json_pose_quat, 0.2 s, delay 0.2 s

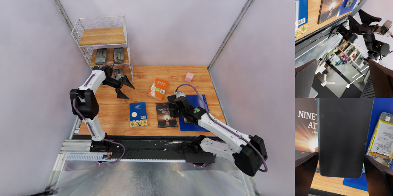R 230 -183 107, 62 13 -77, 23 -97 2, 76. L 317 143 209, -7 -84 -54, 42 -52 74, 83. Camera -114 11 864, 51 2 -86, 2 -100 -1
{"right": {"position": [0.230, -0.183, 0.107], "rotation": [0.028, -0.935, -0.112, -0.335], "gripper": 0.076}, "left": {"position": [0.317, 0.143, 0.209], "rotation": [0.458, 0.861, 0.174, -0.135], "gripper": 0.083}}

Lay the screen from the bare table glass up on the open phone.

{"right": {"position": [0.225, -0.208, 0.104], "rotation": [-0.005, -0.961, -0.024, -0.275], "gripper": 0.061}, "left": {"gripper": 0.084}}
